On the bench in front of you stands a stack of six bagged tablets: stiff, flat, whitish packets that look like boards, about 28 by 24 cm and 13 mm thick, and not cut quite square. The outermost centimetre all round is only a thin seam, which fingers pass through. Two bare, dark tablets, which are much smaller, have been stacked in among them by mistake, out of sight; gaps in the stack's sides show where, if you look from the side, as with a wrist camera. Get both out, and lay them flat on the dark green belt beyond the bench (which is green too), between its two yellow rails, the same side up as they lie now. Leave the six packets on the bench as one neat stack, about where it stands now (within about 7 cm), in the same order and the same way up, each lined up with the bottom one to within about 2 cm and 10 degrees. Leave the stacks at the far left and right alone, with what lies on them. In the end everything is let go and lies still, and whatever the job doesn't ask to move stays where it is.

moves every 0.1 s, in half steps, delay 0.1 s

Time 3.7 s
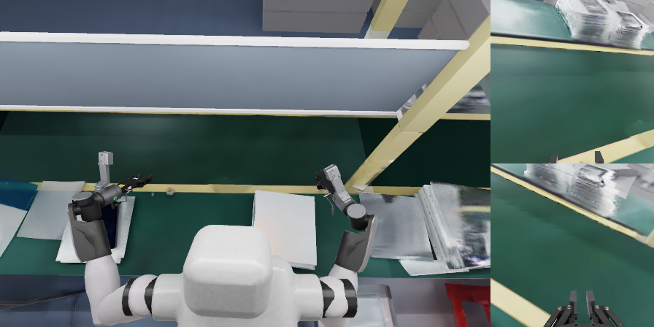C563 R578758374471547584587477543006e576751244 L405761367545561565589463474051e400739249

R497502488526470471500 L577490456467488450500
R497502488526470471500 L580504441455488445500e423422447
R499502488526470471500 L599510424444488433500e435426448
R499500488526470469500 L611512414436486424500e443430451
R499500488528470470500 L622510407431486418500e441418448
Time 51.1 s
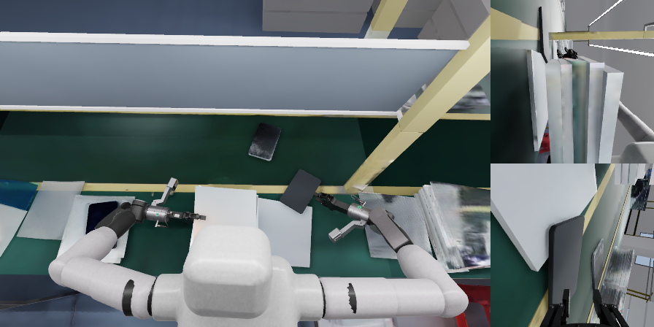C563 R577778352428545552462411525029e625694259 L466766324599500486500400500060e381713275

R492564494498496500500
R494536500
R496512500
hold
hold
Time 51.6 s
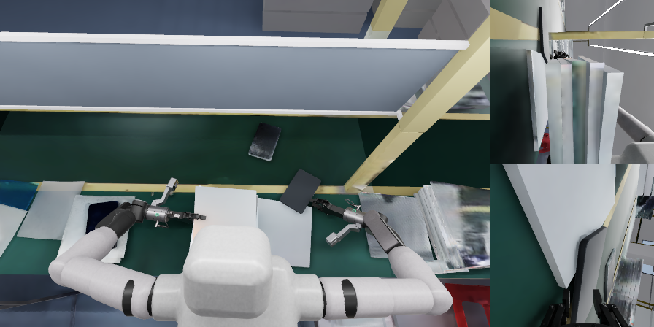C563 R576787351426546549461411525029e623704260 L466766324599500486500400500060e381713275

hold
R494506502500498502500
R486512505502498504500
R477510509
R473506508
R475500511
R477500509
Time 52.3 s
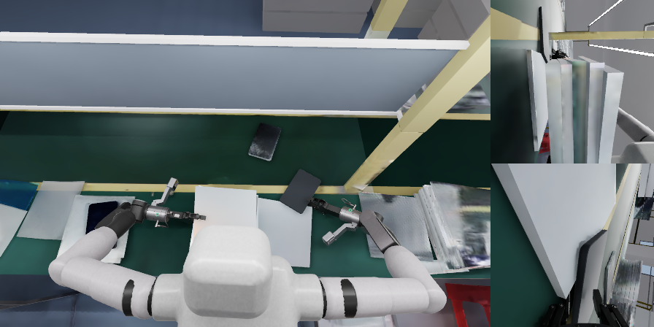C563 R572789352425545549463411524029e621707260 L466766324599500486500400500060e381713275

R486500507
R492500504
R494496502502500506500
R496492502503500510500
R500490502509502519492
